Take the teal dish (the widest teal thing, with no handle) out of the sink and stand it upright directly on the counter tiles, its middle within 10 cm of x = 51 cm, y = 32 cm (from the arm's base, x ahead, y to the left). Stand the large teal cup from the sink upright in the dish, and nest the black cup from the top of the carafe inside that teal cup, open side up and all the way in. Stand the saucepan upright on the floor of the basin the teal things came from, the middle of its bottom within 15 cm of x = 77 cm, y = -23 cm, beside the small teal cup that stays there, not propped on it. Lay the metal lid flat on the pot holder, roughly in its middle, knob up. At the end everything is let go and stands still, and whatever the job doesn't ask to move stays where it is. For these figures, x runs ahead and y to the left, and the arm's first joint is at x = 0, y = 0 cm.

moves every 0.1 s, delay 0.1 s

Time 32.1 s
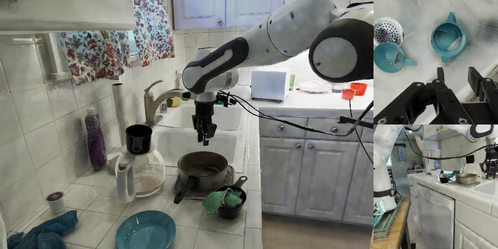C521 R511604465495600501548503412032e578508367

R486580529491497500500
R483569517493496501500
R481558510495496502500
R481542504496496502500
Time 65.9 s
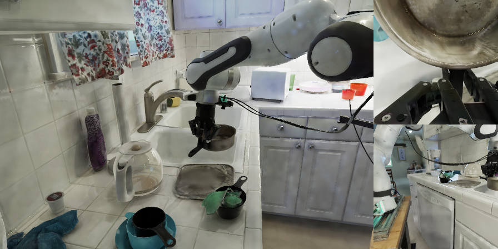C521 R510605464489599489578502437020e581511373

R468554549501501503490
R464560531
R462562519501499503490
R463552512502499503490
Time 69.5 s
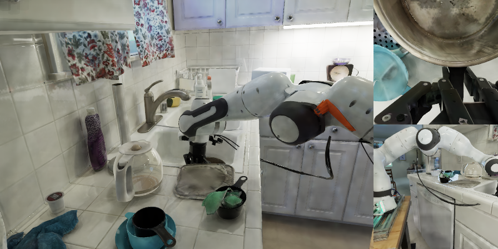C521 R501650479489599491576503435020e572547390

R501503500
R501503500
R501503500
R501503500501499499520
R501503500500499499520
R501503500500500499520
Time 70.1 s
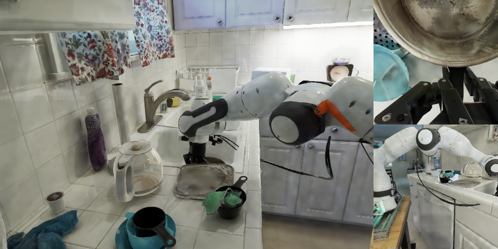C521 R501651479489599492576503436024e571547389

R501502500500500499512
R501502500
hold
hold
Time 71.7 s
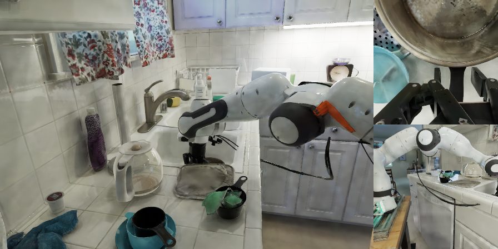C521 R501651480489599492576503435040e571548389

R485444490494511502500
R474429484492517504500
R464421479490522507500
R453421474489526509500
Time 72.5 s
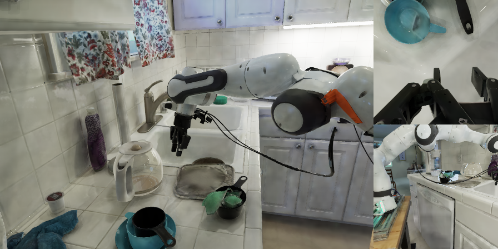C521 R480615473474596489543501410043e571540386

R431455460490532511500
R430460460491532512500
R431464460492531512500
R442469464493528511500
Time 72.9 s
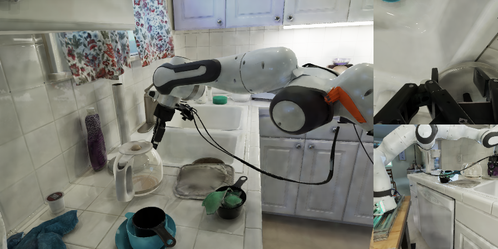C521 R458601463461592492512496401046e567537381

R453472469494525510500
R468481478495519507500
R480488484496515506500
R493494492497509504500
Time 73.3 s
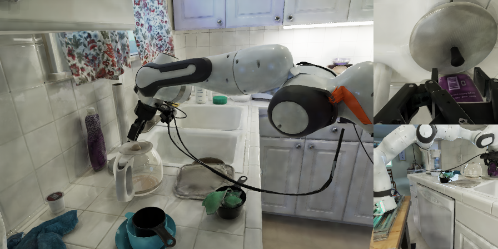C521 R441594453452588498489492401046e562535375

R501497497498505502500
R506497499498503501500
R507496499
R506496498
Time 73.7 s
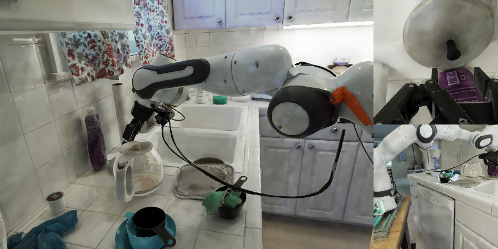C521 R439594453450587500484491402046e562535373

R505496497
R506498496
R506503496
R505507496
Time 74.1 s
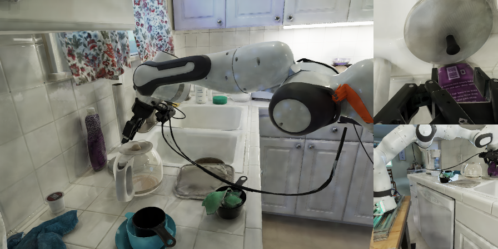C521 R439591453449586500482490402046e562533373

R504509497
R502508499
R500504500
hold
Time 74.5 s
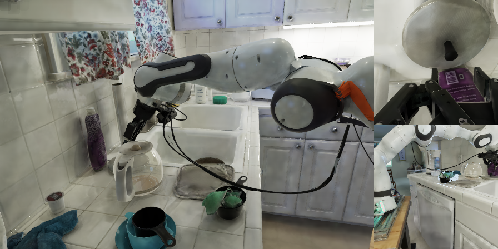C521 R441593452450586499482489402046e563531372

R498498501
R498498501
R498499501
R498499501
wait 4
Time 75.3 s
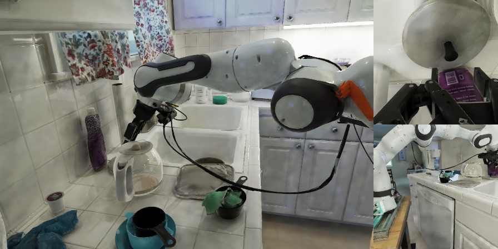C521 R441593452450586500483489402046e563531372

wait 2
R500502500
R500502500
R496513499
R493525499
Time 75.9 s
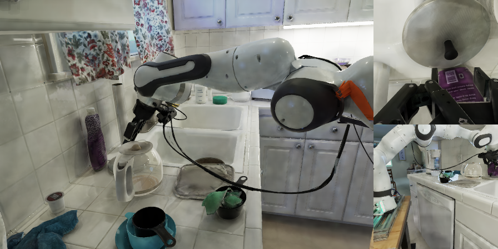C521 R440593452449586500483490402046e562532372

R491532498
R489534499
R489528499
R490522500
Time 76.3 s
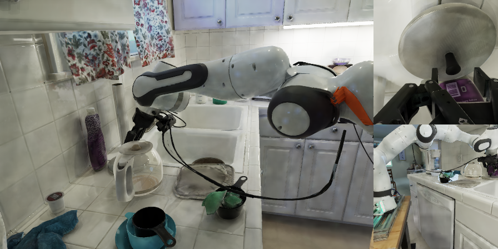C521 R440602451451587499483489402046e561535372

R492511501
R494503501
R495499501
R495497501
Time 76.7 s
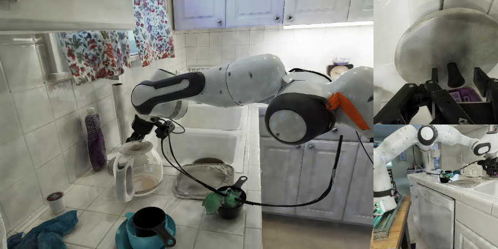C521 R438606451451587499483489402046e560538373

R496498501
R496499501
R497500501500500502460
R498500501500500501460
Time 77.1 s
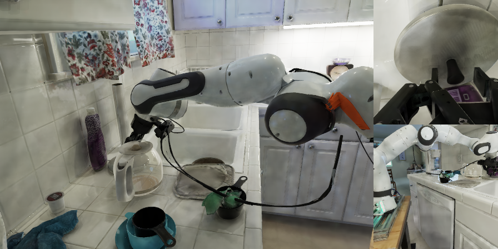C521 R438606451450587499483489402044e560538373

R500501501500500501460
R501500501500500500467
R501500501500500500476
R501500500500500500477
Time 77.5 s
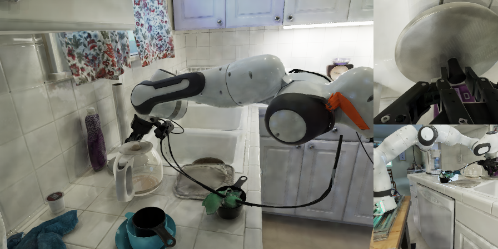C521 R437606451449586500483489402023e560538373

R501500500500500500477
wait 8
R502494502
R504487504
R510484510501501499490
R516481516502501499490
R530478524504501499490
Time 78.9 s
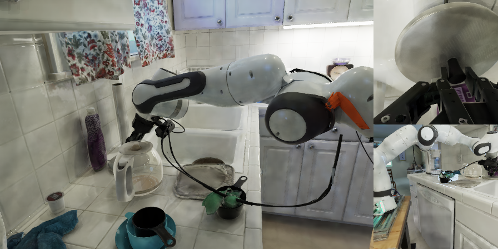C521 R438605453449586500482490402023e561538374

R542477531505501498490
R560477527504501496490
R574475520503501495490
R585473499501500495490
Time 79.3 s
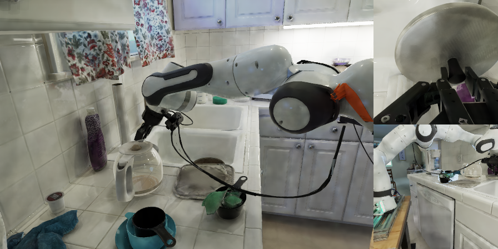C521 R448600463449586505481494402023e565531375

R593471480499499495490
R595473457496498496490
R596476441495497497490
R592485426495498498490
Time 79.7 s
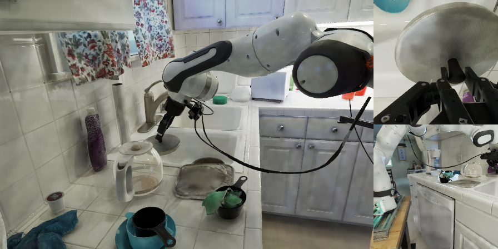C521 R470593465452587505482496402023e576513371

R589494416495499500490
R579503408495500501490
R570508404496500502490
R556509410497500503490
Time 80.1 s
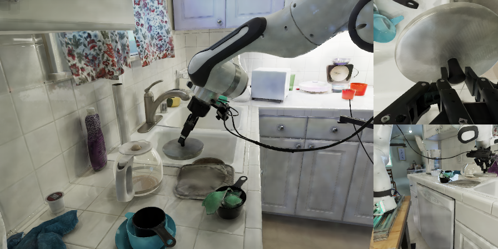C521 R492592447452588501483492402023e591495358

R546507419498500503490
R534505439499501503490
R525504456
R516499474
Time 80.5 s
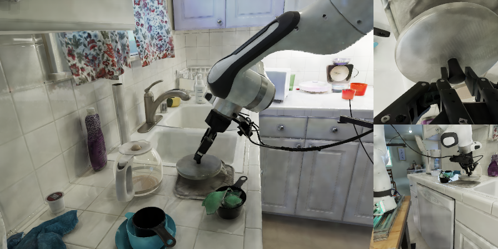C521 R504598425451587498483489402023e603487348

R509495487
R504491494
R500490498
R499489498
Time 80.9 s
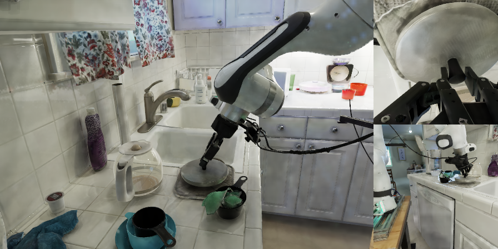C521 R507599421451587499483489402023e606486345

R499490498
R499491498
R500494498
R501497499
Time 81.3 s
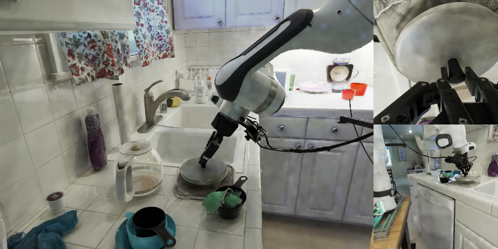C521 R507597421450586499483489402023e607485344

hold
hold
R500501501
R500501501
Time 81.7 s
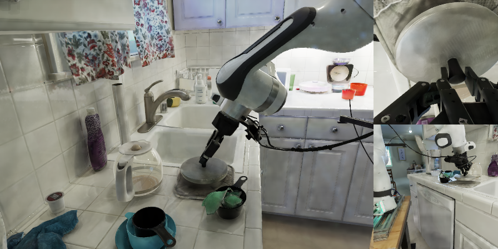C521 R507597420449586499483489402023e608485343

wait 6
R499509501
R499518501
R499523502
R499526502
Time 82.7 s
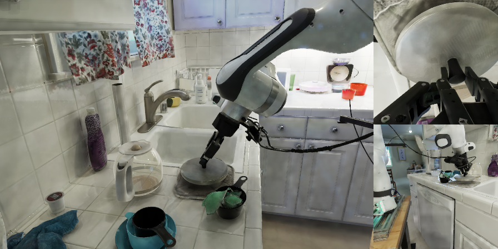C521 R508598420449586499483488402023e607485344

R499520503
R498512503
R498506502500499500519
R497502502500500500519
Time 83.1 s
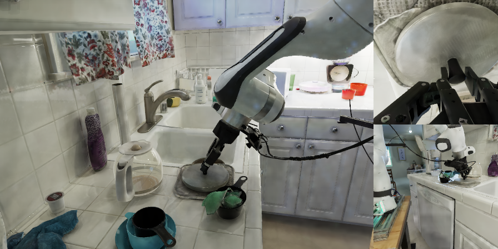C521 R508603420450586499482488402023e604486346

R497501502500500500519
R497501502500500500511
R497502502
R498502502
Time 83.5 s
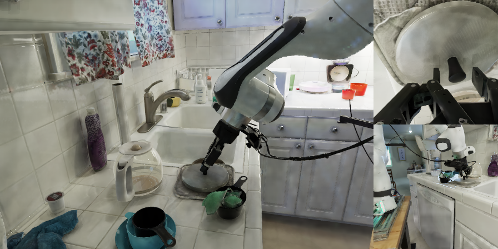C521 R508603420449586499483488402042e604486346

R498503501
R498503501
R499502501
hold
hold
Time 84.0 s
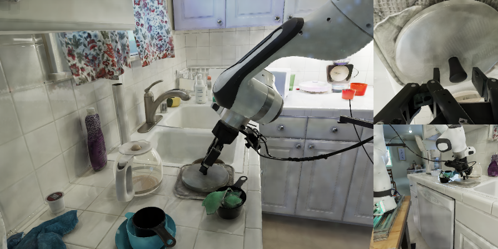C521 R507604420449586499483488402042e604487346

hold
hold
hold
hold
hold
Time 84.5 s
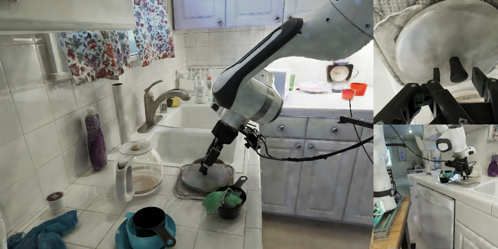C521 R507604421449586499482488402042e603487346

hold
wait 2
R504491499500500500507
R509483499500500500507
R515463499500500500535
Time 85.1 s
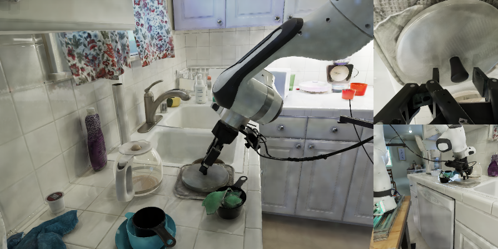C521 R507604421449586499482488402046e604486346

R521445498500499500529
R523434494498500499531
R523431492498500499522
R521440490497500499513
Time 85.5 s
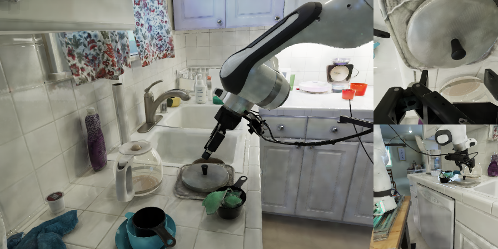C521 R510590423448586500483490402074e611484342

R517452490497501498500
R514469492497501498500
R511481493497501497500
R510492494497501497500
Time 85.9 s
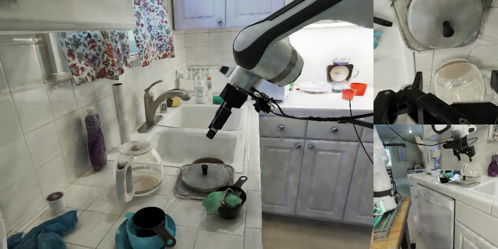C521 R513575422447585500484490402083e619483336

R509497496497501496500
R508499496497501497500
R508499496497500497500
R508499496498500497500
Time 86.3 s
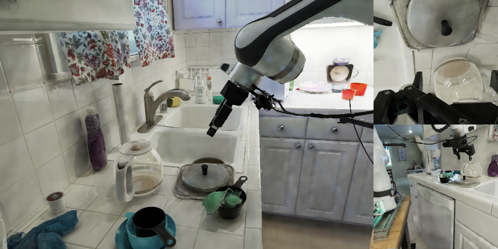C521 R513574422447585500484490402083e620483335

R508499497498500497500
R507499497498501498500
R504498497
R502499498
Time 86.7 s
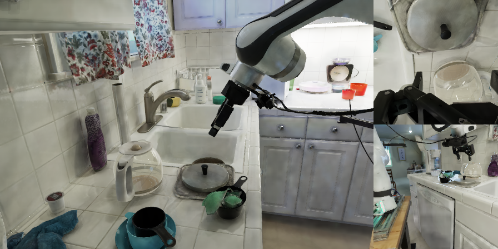C521 R515574421449586499483489402083e621482335

R500500498
R499501498
R499501498
hold
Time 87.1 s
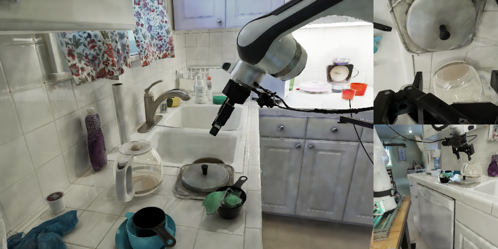C521 R515573421449586498483488402083e621482335

hold
hold
hold
hold
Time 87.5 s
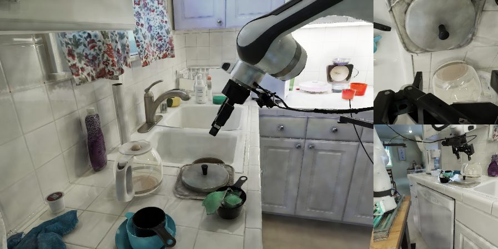C521 R515573421449586498483488402083e621482335

hold
hold
hold
hold
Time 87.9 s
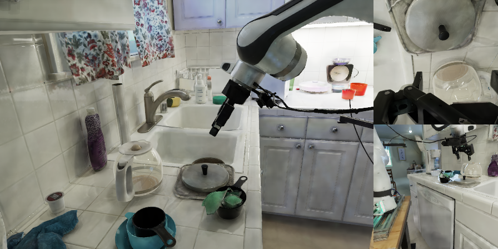C521 R515573421449586498483488402083e621482335

hold
hold
hold
hold
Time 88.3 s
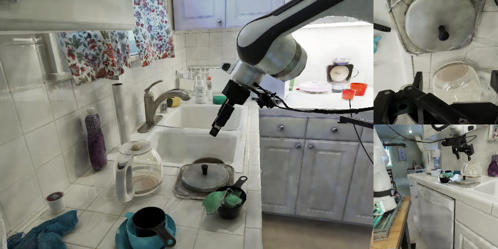C521 R515573421449586498483488402083e621482335

hold
hold
hold
hold
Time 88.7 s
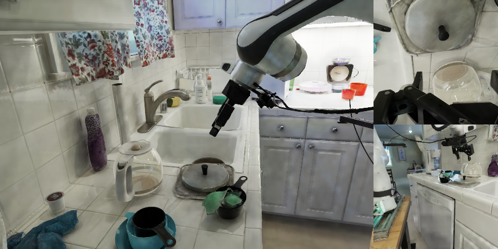C521 R515573421449586498483488402083e621482335

done
